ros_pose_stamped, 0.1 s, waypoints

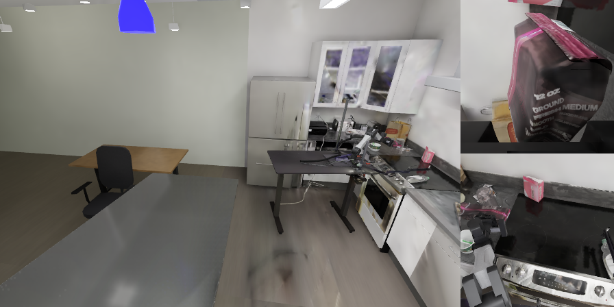R 559 402 170, 92 27 -27, -25 -9 -96, 30. Camera -1132 -2548 1230, -13 90 -42, 99 14 0
pose: {position: {x: 0.5594, y: 0.4018, z: 0.1696}, orientation: {x: -0.641, y: 0.471, z: -0.367, w: 0.483}}
gripper: {position: 0.0305}

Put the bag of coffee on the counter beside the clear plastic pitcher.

pose: {position: {x: 0.5532, y: 0.4765, z: 0.0806}, orientation: {x: -0.701, y: 0.418, z: -0.328, w: 0.475}}
gripper: {position: 0.0000}
